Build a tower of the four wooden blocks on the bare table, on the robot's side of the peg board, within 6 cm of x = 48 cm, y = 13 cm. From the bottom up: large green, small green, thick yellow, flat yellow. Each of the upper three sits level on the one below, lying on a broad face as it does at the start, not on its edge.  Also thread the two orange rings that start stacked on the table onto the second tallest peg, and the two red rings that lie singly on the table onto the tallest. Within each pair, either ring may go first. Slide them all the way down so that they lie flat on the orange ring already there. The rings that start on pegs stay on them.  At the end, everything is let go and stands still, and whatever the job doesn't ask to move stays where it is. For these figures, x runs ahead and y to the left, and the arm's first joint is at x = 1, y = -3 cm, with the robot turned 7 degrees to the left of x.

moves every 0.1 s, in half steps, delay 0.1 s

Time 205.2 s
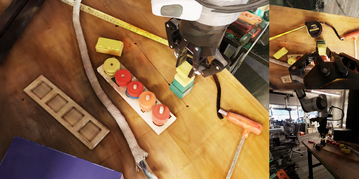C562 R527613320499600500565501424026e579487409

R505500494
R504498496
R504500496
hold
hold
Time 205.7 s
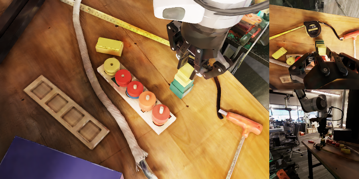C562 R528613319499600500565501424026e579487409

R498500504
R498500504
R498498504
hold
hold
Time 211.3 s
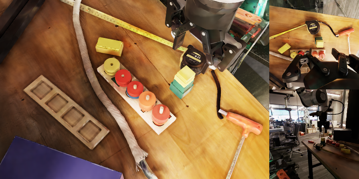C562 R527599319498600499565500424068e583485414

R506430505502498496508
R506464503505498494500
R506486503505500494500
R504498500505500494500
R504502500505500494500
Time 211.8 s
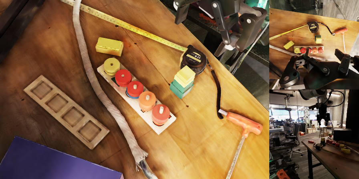C562 R527588319498600499565500424081e588484419

R504502498503500494500
R504502498503500494500
hold
R500502496
R499502494
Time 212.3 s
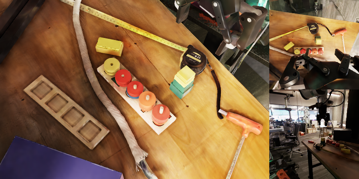C562 R528588320500600500565500424081e587484418

R498502496
hold
hold
hold
hold
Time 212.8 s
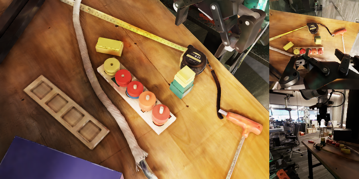C562 R527588319501600500565500424081e586484417

hold
hold
hold
hold
hold
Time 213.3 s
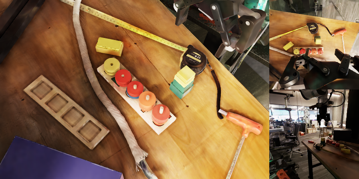C562 R527588319501600500565500424081e586484417

hold
hold
hold
hold
hold
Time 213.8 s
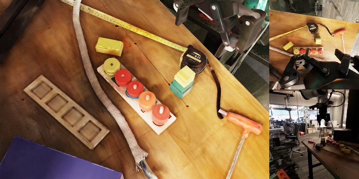C562 R527588319501600500565500424081e586484417

done
